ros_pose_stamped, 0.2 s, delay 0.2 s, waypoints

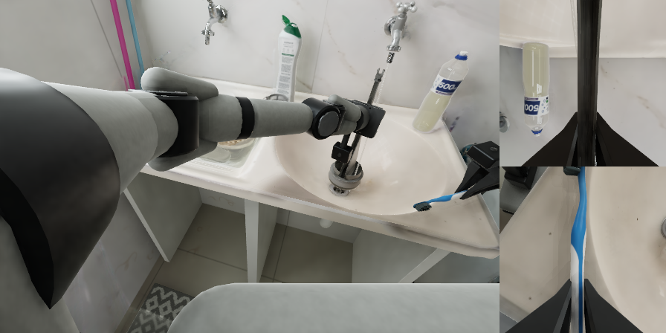R 384 -379 45, -13 43 -89, 96 29 0, 10. L 594 -229 95, 68 -61 -40, 65 76 -6, 12. Base. Camera 62 61 457, 70 1 -72, 0 -100 -1
right_pose: {position: {x: 0.3838, y: -0.3786, z: 0.0454}, orientation: {x: -0.580, y: -0.781, z: -0.138, w: 0.188}}
right_gripper: {position: 0.0100}
left_pose: {position: {x: 0.5942, y: -0.2290, z: 0.0950}, orientation: {x: 0.274, y: 0.791, z: -0.211, w: 0.505}}
left_gripper: {position: 0.0119}
base: {forward: 0.0000, left: 0.0000, turn_left: 0.000}

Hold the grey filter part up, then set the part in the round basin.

right_pose: {position: {x: 0.3778, y: -0.3806, z: 0.0354}, orientation: {x: -0.578, y: -0.783, z: -0.133, w: 0.190}}
right_gripper: {position: 0.0000}
left_pose: {position: {x: 0.5942, y: -0.2290, z: 0.0810}, orientation: {x: 0.274, y: 0.791, z: -0.211, w: 0.505}}
left_gripper: {position: 0.0000}
base: {forward: -0.0001, left: 0.0000, turn_left: 0.000}
